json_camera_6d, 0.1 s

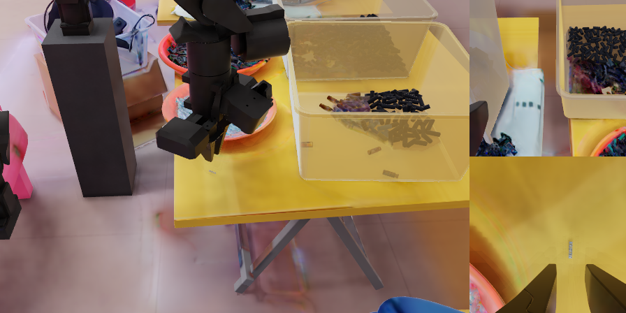R -35 -8 729, 0 77 64, -49 55 -67, 16. L -23 -552 975, 78 44 45, 7 64 -76, 86. Camera 499, 0 -77 -64
{"right": {"position": [-0.035, -0.008, 0.729], "rotation": [0.871, 0.315, -0.377, -0.491, 0.554, -0.672], "gripper": 0.016}, "left": {"position": [-0.023, -0.552, 0.975], "rotation": [0.619, -0.628, -0.472, 0.074, 0.645, -0.761], "gripper": 0.086}}

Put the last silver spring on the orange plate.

{"right": {"position": [-0.035, -0.004, 0.730], "rotation": [0.869, 0.316, -0.380, -0.494, 0.547, -0.675], "gripper": 0.016}, "left": {"position": [-0.023, -0.552, 0.975], "rotation": [0.618, -0.627, -0.474, 0.073, 0.646, -0.760], "gripper": 0.086}}
